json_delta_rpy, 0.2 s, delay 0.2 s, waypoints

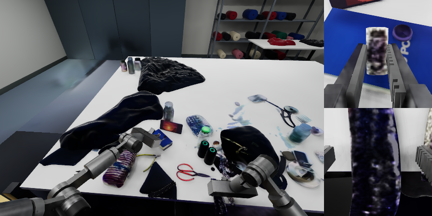R 416 -274 38, 21 -2 -98, -6 -100 0, 64. L 745 33 69, 61 -45 -65, -59 -80 0, 15. Base. Camera 140 -1 763, 79 1 -61, 1 -100 0

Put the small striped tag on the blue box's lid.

{"right": {"position": {"x": -0.3, "y": 0.3, "z": 0.1}}, "left": {"position": {"x": 4.3, "y": -1.3, "z": -12.4}, "rotation": {"roll": 0.1, "pitch": 0.0, "yaw": -0.1}, "grip": 0.10}}
